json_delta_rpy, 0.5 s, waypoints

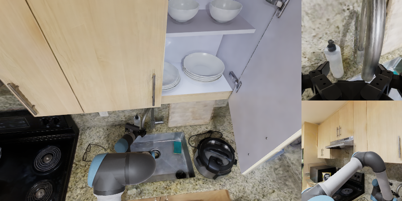R 798 69 395, 79 -31 -53, -37 -93 0, 85. Camera 153 -6 1432, 66 -1 -75, -2 -100 0

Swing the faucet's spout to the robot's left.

{"arm": {"position": {"x": 4.8, "y": 26.1, "z": 1.7}, "rotation": {"roll": 0.2, "pitch": -0.2, "yaw": -4.6}}}
